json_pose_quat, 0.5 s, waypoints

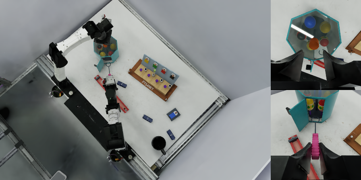R 258 72 120, 54 80 -26, 83 -56 1, 17. L 393 267 193, 28 18 -94, 53 -85 0, 51. Camera 116 -321 1487, 15 16 -98, 72 -70 0
{"right": {"position": [0.258, 0.072, 0.120], "rotation": [0.282, -0.701, -0.373, -0.539], "gripper": 0.017}, "left": {"position": [0.393, 0.267, 0.193], "rotation": [0.047, -0.947, -0.273, -0.164], "gripper": 0.051}}

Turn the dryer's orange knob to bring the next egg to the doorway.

{"right": {"rotation": [0.282, -0.701, -0.373, -0.538], "gripper": 0.000}, "left": {"position": [0.401, 0.271, 0.159], "rotation": [0.044, -0.947, -0.272, -0.165], "gripper": 0.053}}
